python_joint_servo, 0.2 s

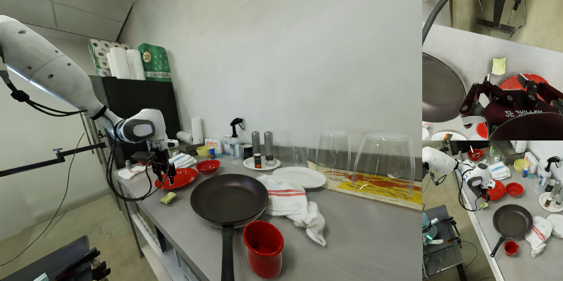R joints 8 7 -1 -133 -1 139 -5, 508 59 91, -2 0 -100, -22 97 0, 74. Camera 281 -538 394, 66 72 -22, 71 -70 -13
arm.servo_j([0.133, 0.124, -0.017, -2.329, -0.018, 2.428, -0.085])
arm.gripper.move(0.074)

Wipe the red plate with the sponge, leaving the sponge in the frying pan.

arm.servo_j([0.135, 0.074, -0.017, -2.390, -0.021, 2.455, -0.079])
